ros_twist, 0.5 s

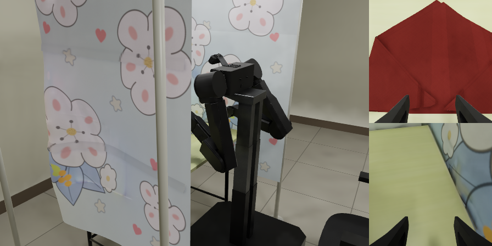R 267 -321 95, 85 -18 -49, -21 -98 0, 49. L 305 143 124, 74 3 -67, 3 -100 -1, 49. Camera -757 1456 795, 55 -76 -34, -81 -59 0

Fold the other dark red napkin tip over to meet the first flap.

finished: true
